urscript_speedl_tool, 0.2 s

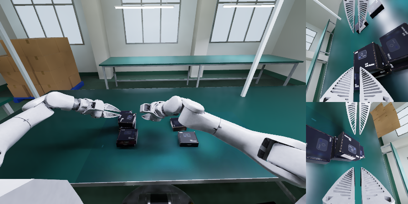R -63 449 632, -50 58 65, 7 -72 69, 17. L -230 452 651, 62 58 53, -8 72 -69, 14. Base. Camera 599, -1 50 87, 100 1 0

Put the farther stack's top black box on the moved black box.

speedl(in_tool([0.051, -0.011, 0.020, 0.00, -0.01, 0.02]), a=5) # right
rq_move(216) # right
speedl(in_tool([-0.054, 0.005, -0.046, 0.00, 0.02, 0.07]), a=5) # left
rq_move(225) # left
set_base([0.000, 0.000, 0.00])
